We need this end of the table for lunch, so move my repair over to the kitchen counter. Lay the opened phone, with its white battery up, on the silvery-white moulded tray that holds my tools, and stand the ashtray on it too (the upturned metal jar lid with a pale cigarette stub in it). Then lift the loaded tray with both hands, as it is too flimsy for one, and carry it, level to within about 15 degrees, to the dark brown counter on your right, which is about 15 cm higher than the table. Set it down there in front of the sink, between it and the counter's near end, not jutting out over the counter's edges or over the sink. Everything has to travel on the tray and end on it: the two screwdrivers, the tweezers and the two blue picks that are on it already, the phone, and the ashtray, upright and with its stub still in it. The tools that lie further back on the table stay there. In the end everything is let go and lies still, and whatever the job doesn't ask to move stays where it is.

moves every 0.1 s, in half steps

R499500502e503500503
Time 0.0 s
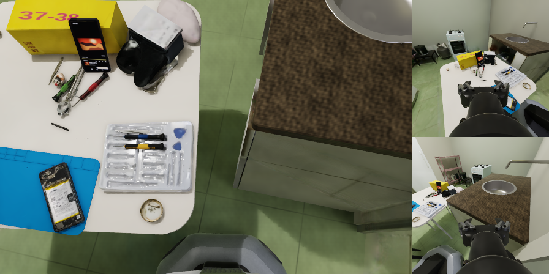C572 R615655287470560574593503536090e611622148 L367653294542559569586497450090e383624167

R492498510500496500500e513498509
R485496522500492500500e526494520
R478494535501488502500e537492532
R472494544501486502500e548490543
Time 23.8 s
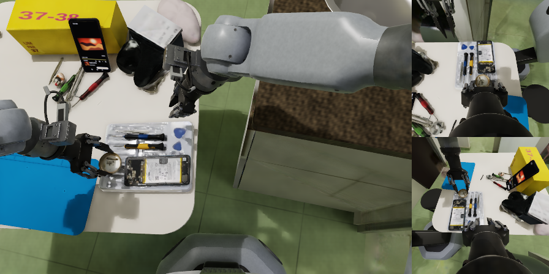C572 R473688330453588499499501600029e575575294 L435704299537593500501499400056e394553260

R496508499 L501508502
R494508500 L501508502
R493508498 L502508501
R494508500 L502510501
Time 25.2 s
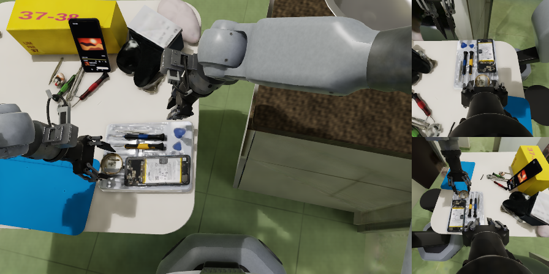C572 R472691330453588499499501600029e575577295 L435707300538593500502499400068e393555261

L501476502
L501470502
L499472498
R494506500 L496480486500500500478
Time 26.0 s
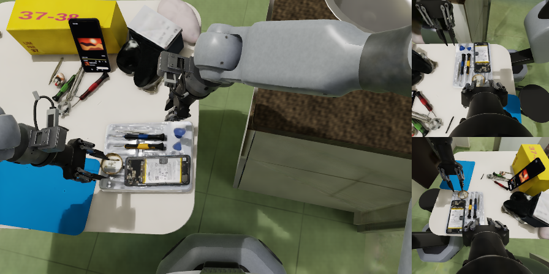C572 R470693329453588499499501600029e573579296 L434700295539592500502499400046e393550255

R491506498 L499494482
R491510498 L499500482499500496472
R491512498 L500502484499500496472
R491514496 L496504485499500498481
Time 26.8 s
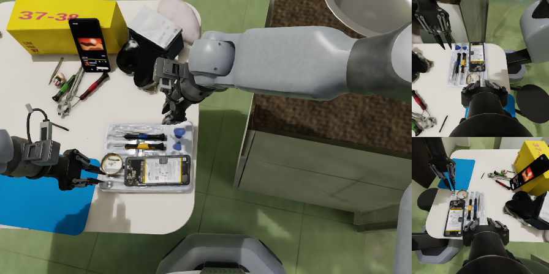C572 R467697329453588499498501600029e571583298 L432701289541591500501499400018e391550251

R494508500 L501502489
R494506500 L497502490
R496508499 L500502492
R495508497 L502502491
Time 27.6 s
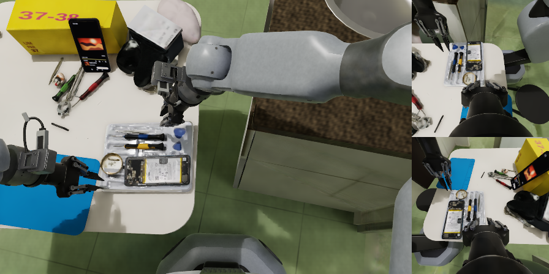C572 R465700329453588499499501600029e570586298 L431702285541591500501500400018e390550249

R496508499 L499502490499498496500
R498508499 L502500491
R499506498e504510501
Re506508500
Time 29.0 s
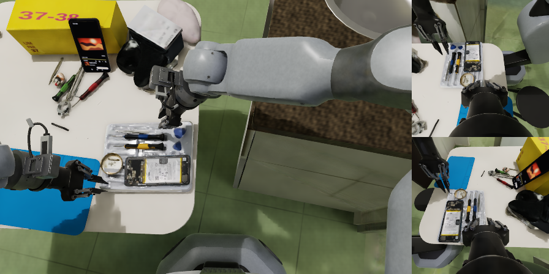C572 R464704329453588499499501600029e569590299 L433705284543590501502500400018e388553251

R498510501 L501508502
R498510501 L501508502
R498510501e502516501 L501510502
R496510499e502518501 L501510502
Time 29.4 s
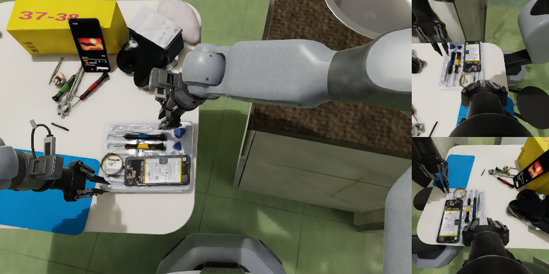C572 R463706329453588499498501600029e568592300 L434706284543590501501500400018e388554251

R494508500 L501510502
R494508502 L501510504
R494508500 L501510502
R494508500 L501510502
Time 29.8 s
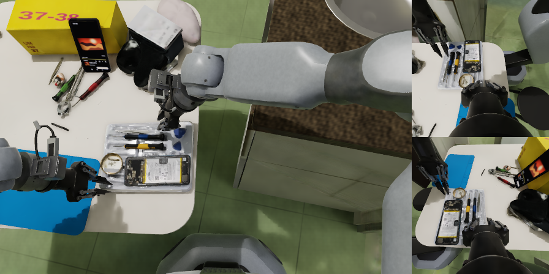C572 R462708329453588499499501600029e568594300 L435708284543590501501500400018e387556253

R496508499 L501510502
R496508499 L501510502
R494508500 L501510502
R496506501 L499506502
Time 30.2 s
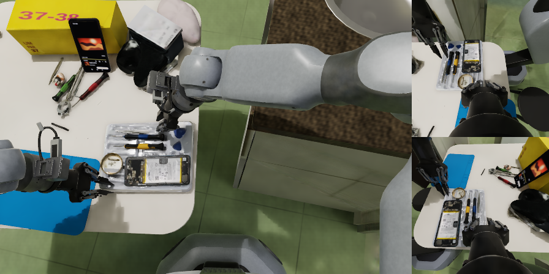C572 R461709328453588499499501600029e567595300 L435710284543590500501500400018e387557253

R498504501502500499471 L497504503501500502482
R500502500502500499471e506510500 L497502503501500502482
R501502498500498500482e506510500 L497502503500500500491
R501502498500500500482
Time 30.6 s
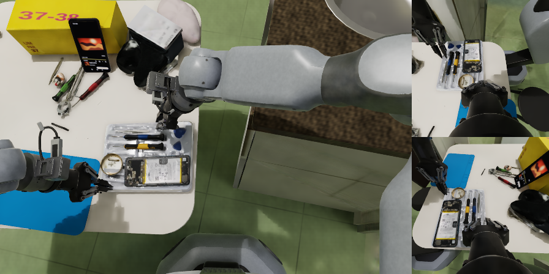C572 R461709329453588499498500600019e567596300 L435710284543590501501500400004e387557254

R502502499500500500482
hold
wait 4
R500496500 L498494501
R500490500 L498488501
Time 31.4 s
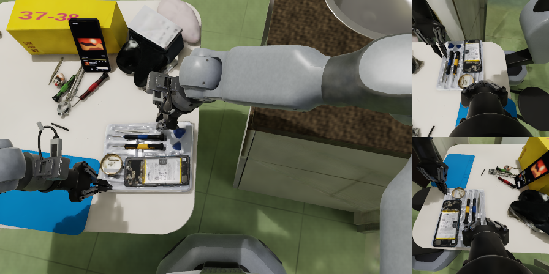C572 R461709328453588499498500600019e568596300 L435709284543590500501500400004e387557253

R502480501 L501478504
R503470505 L504472507
R504468507 L502468508
R502468508 L502468508
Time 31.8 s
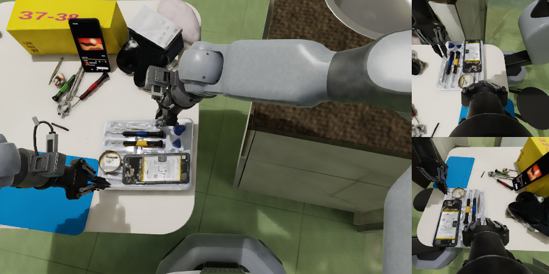C572 R462704329453588499498500600019e569593300 L435704285543590500502500400004e389553251

R502468508 L504470507
R502468508 L504470507
R502468508 L504468507
R502468508 L502468508
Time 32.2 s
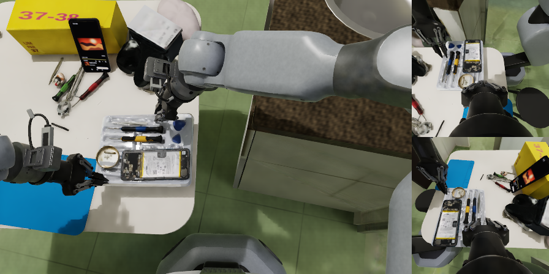C572 R462699330453588499498500600019e569590299 L436699286543590500502500400004e390549249

R501478504 L501480504
R501490502 L502492501
hold
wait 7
R502488501 L502488501
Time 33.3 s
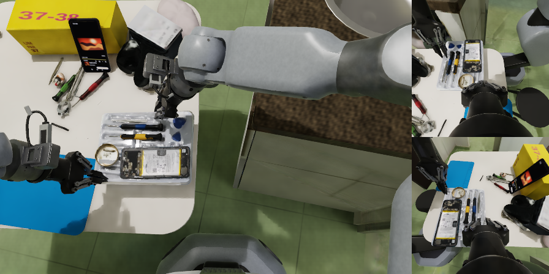C572 R462696331453588499498500600019e570588299 L436696287543590500502500400004e392547248

R505476505 L503478505
R506470509500502500490 L504472509
R506472507 L504472509500502500496
R506472507 L504472507
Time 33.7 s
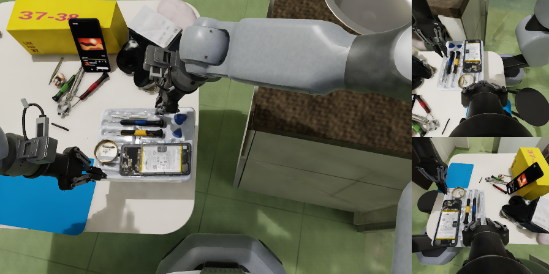C572 R464691332453588499499501600019e571584298 L437691288543590500501499400005e394543246

R506472507e500466492 L504472509
R506474507500502500490e498464492 L504474507
R510476508 L508476508500502500496
R514476507 L512478507
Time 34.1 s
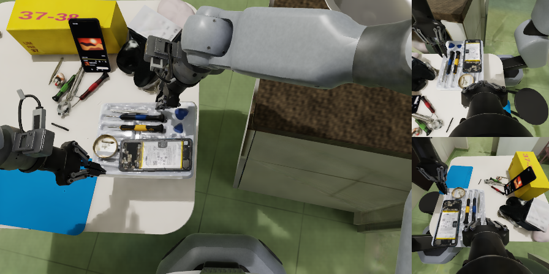C572 R465686333453588499500501600019e571580297 L438686289543590500501499400005e396540244

R517476508 L513476511
R515476509500502500490 L513476509501502502496
R515476509e505470488 L511476510
R514476507e503466489 L513476509500504500496
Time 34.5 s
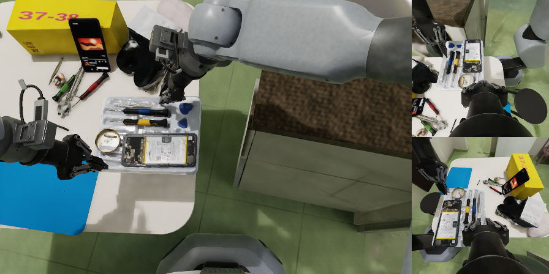C572 R468681335453588500501501600019e574575295 L441681291543590499500499400005e398537242

R515476509 L513476509
R513478509502502501490 L511478510
R517482510 L514480513
R521484509e508476490 L518482512
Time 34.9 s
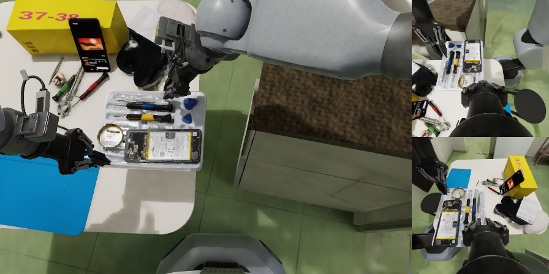C572 R472676336453588501502501600019e576571293 L444676293543590498498499400004e400535241

R523482510e503474489 L520482511
R523484508 L521482511502502499496
R523486508 L519484510
R523486508500502500490 L519484510
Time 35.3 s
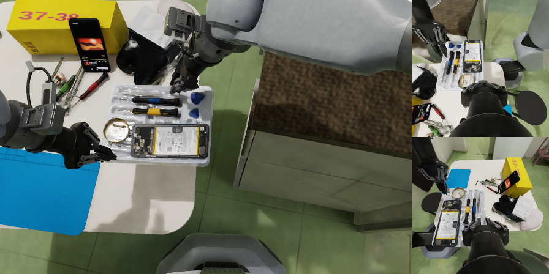C572 R476672338453588501503500600019e578567291 L448673295543590499498500400004e402534241

R523484508 L520484511501502502496
R525488508 L521486511
R527490507e505480488 L523488510500504500496
R527492507e503478489 L525490508
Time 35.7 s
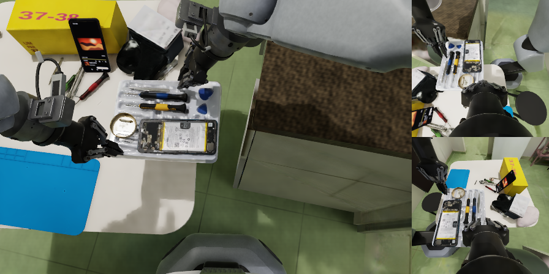C572 R481670340453588501504500600019e580565289 L453670297543590498496499400004e405532242

R529492509499502498490 L523492510
R527492507 L523492510
R527490507 L523490510
R527490507 L523490510
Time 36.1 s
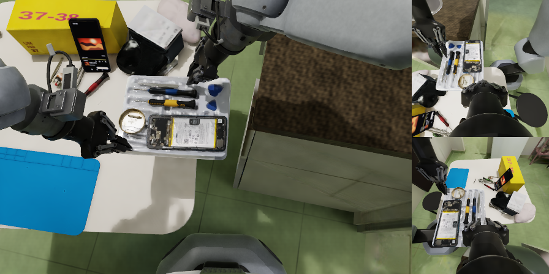C572 R487668341453588501505501600019e583562287 L458668298543590498496499400005e407532243

R527490509 L523492510500502500496
R527494507502502499490 L523494510
R527494507 L523494510
R529496507 L525494510500502500496
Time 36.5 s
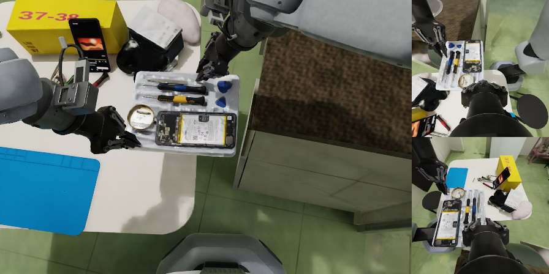C572 R492666342453588502506500600019e586561285 L463667300543590497495499400005e409531245

R529496509e506486490 L527494509
R529496509e505484488 L527496509
R531496508500502500490 L525496510502502499496
R529494509 L526494512
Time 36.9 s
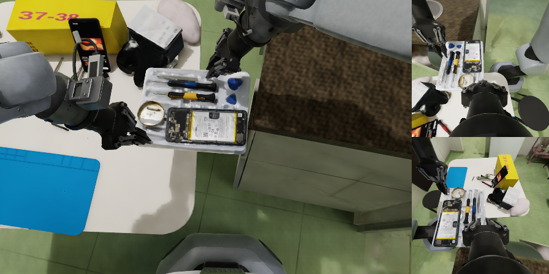C572 R497665343453588502506501600019e588559283 L468666301543590497494499400005e411531247

R529496509 L525496510
R529498509 L525498510500502500496
R529498509502502499490 L527498509
R531496508 L527498509
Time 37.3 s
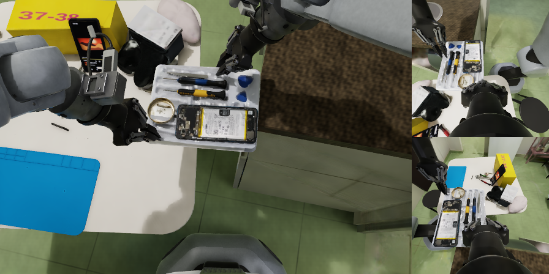C572 R504664345453588503507500600019e591559281 L474665303543590497493499400005e414530250

R531498506 L527498509500502500496
R529498509e506492492 L527498509
R529498507500502500490e506492492 L527498509e504504514
R529496509 L525496510e503504512
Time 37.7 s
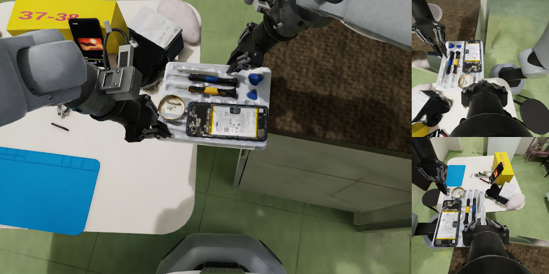C572 R510664346453588503508500600019e593558279 L479664304543590496492499400005e417530253

R529496509 L527496509502502499496
R529498509 L527498509
R531498508 L527500509
R531498508500502500490 L527500509500502500496
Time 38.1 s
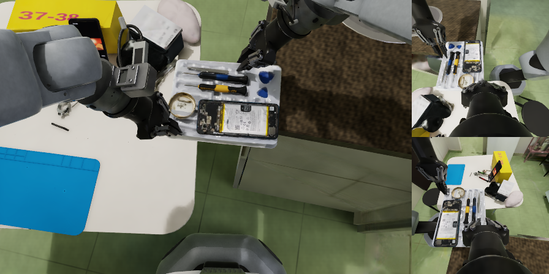C572 R515663347453588504509501600019e596558278 L485664306543590496491500400005e419530255

R531498508 L528500511
R531498508 L527500509
R529498509 L527500509
R529498509502502499490 L525500510500502500496
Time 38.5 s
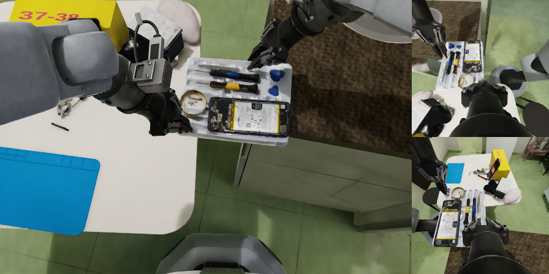C572 R521663348453588504510501600019e599558276 L491664307543590495491499400005e423531258

R529498509 L525500510
R531498506 L527500507
R531500506 L529500507500502500496
R531498508500502500490 L527500509e502510516
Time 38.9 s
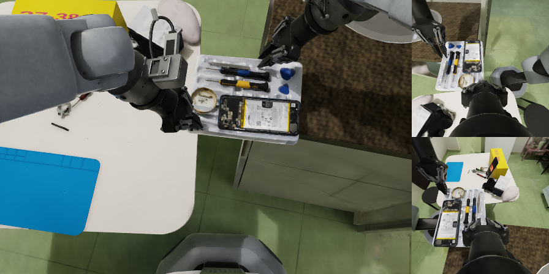C572 R526663349453588504510501599019e601558275 L495664308542590495490499401005e426531260

R531498508 L527500509e496512518
R531498508 L529500509
R531498508 L527500509502502499496
R531498508 L527500509
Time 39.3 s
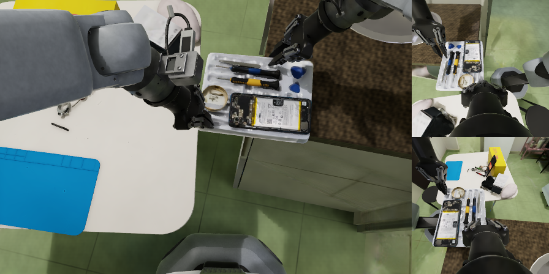C572 R533663350453588504511501599019e604559273 L502663309542590495489499401004e427533264

R531500508502502499490 L527500509
R531500506 L527502509e495516520
R531500506 L529502507500502500496e491520521
R531500508 L529500507
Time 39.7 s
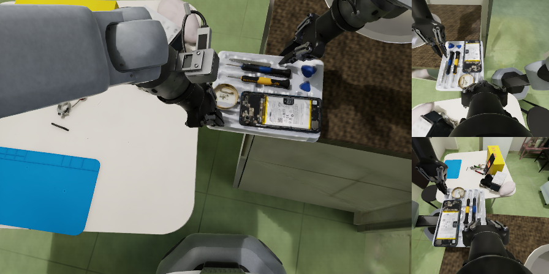C572 R539663351453588505512501599019e606560272 L507664311542591494488499401004e428535267

R531498508500502500490 L529500509
R531500506 L529500509
R531500508 L527500509499502498496e497518519
R531500508 L527500509e492522523
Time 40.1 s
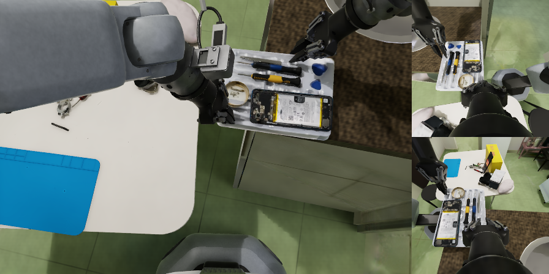C572 R544663351453588505513501599019e607560271 L512664312542591494487499401004e430536270

R531500506502502499490 L529502507
R531502506 L529502507
R531500506 L529500507502502499496
R531500508 L529500509e497520521
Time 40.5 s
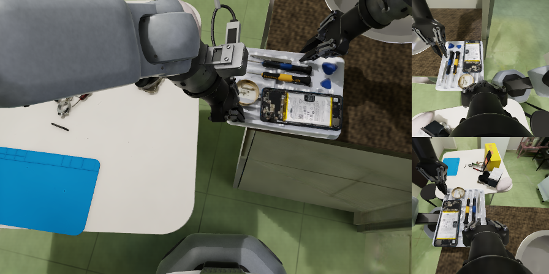C572 R550663352453588506514500599019e610561270 L517664313542590494486499401004e432538273

R533502508500502500490 L531500508e494526524
R533502506 L531500506
R531502506 L529500507500502500496
R533502506 L529500509
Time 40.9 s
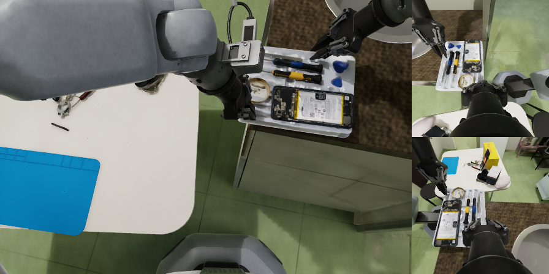C572 R557663353453588507515501599019e611562269 L524664314542591493485500401004e433542277

R533504506500502500490 L529502507e498526523
R531504506 L529502507e490532525
R531504506 L529502507499502496496
R533502506 L529500509
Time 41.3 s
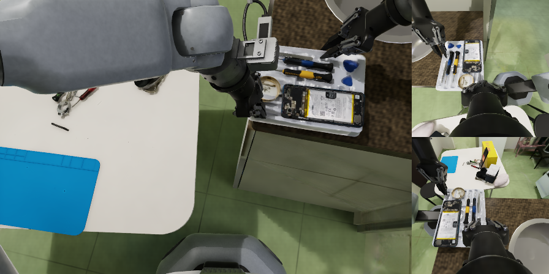C572 R562664354453588507516501599019e613563268 L529665315542591493484500401004e434546281

R533504506502502499490 L529500507
R533504506 L531502506
R533504506 L531502506e505524519
R533504506 L531500506500502500496e504526522
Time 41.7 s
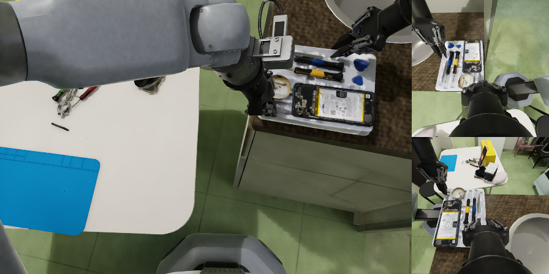C572 R568664355453588508516500599019e614564267 L535665316542591493483500401004e437548283

R533504506500502500490 L531500506
R533504506 L531500506
R532506504 L530502505
R533504506499502498490 L529502507
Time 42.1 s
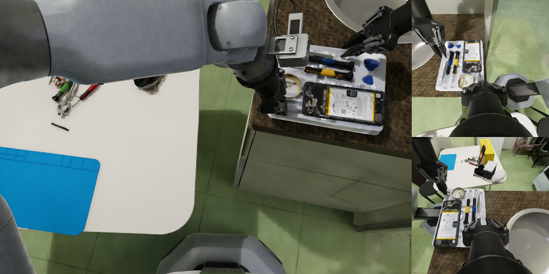C572 R574665355453588508517501598019e616565267 L540666317542591492483499402004e441551286

R533504506 L529502507499502498496e510520516
R533504506 L529502507e508524516
R532508504500502500490 L530504505
R532508504 L528504505
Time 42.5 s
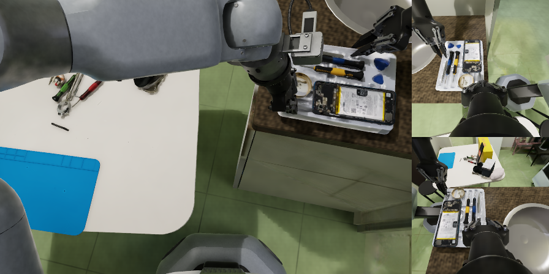C572 R580665356454588508518501598019e616567267 L546666318542591492482499402004e444554289

R532506504 L528504505500502500496
R531506506 L529504507
R528506505 L526504506e512520513
R526506504502502499490 L524504504e505522513
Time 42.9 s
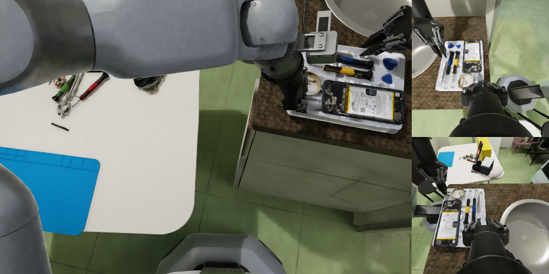C572 R585666357454588508519501598019e617568267 L551667319541591491481499402004e448556290

R523506502 L521502503
R521504503 L519502503499502498496
R518504504e492498508 L516500504
R516506504e492498508 L515502502
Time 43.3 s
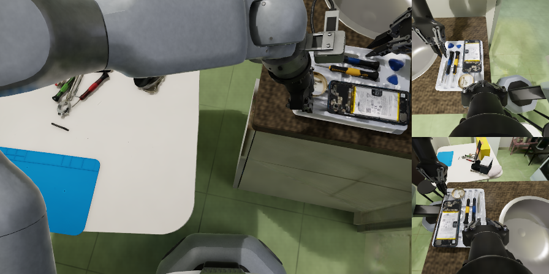C572 R589667357453588509520500598019e618569267 L554668319541591491480499402004e450558292

R516506504 L513504503
R515506502 L513504503
R515508500 L513506501
R513508503500502500490 L511504501e498518509
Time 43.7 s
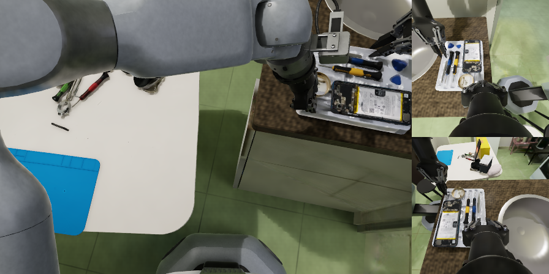C572 R591668357454588509520500598019e617569267 L556669320541591491480499402004e452560292

R513508503 L511504501e496518509
R511506503 L511504501
R511504503 L509502502
R507506502 L507506502
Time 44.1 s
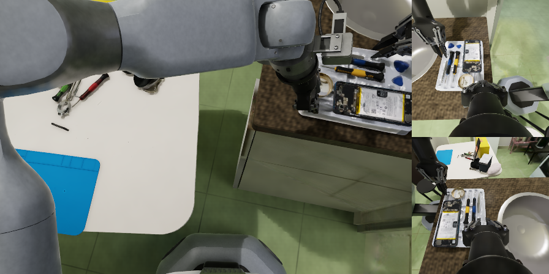C572 R593669357454588509521501598019e617570268 L557670320541591491480499402004e452562293

R505510503e492496508 L504508501
R503510503e490496509 L502510501
R503510503 L502508501
R503508503 L502508501
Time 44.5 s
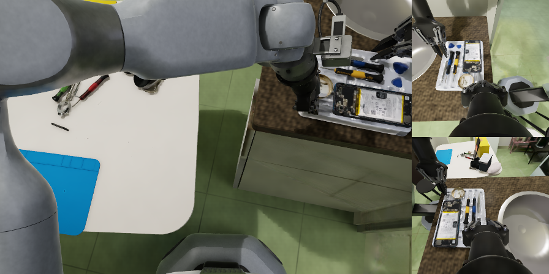C572 R593671357453588509521501598019e617570268 L558672320542590491480499402004e452563294

R503508503 L501508502
R502508501499500498514 L501508502502502499514e493514506
R502508501499500498509 L501506502502502499513e493514506
R501506502500500500507 L502502499499500498510
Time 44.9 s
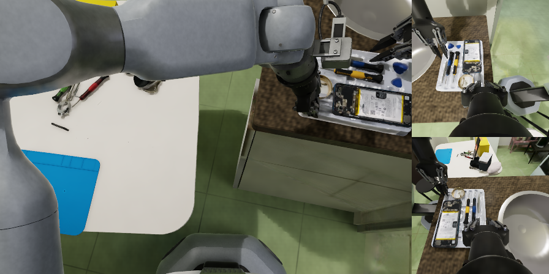C572 R593672357454588509521501598027e616570269 L558672320542590491479500402015e452564295

R502504501
R502504501
R502504501
R500504500
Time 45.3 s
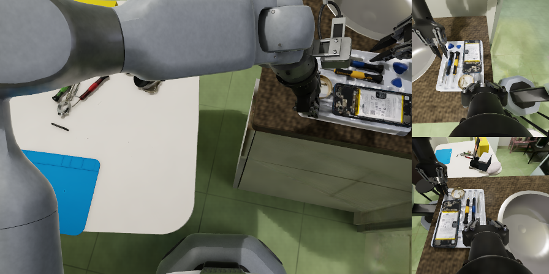C572 R593672357453588510521501598027e616570269 L558672320542590491479500402016e451565295

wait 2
R500494500 L498494501
R500486500 L498486501
R504476499 L496476501
R508468500 L494468502
R513468501 L494464502
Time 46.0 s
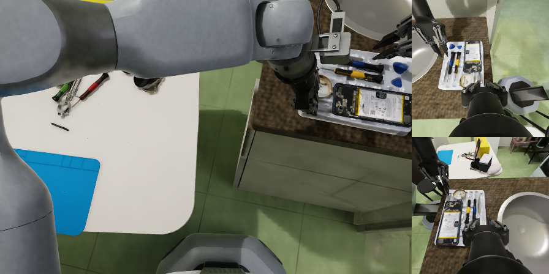C572 R594668357453588509520501598027e616569268 L556669320542590491480500402016e450563294

R515468500 L494464502
R515468500 L494464502
R515466500 L494464502
R515466500 L494464502
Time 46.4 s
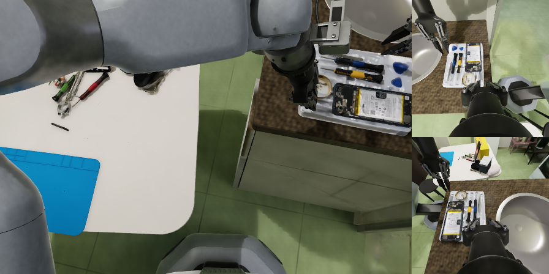C572 R596662356453588509520501598027e617567267 L554663321542590491480500402016e448559292

R513466501e493480496 L496466499
R509478502e491482498 L499476498
R505490503 L501488498
R502496501 L503494497e507490494
